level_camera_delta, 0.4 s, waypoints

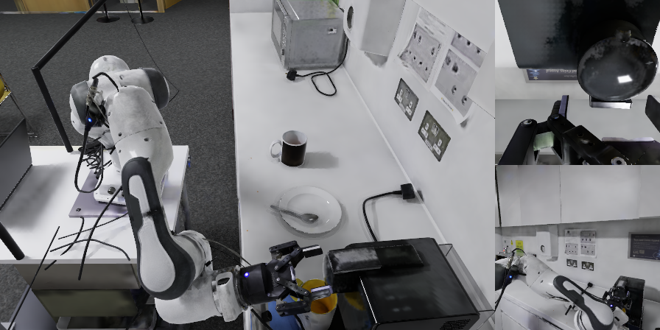R 148 582 366, 94 -32 4, -4 0 100, 80. Camera 819, 0 66 75, 100 0 0

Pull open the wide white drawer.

R446478594495493557480
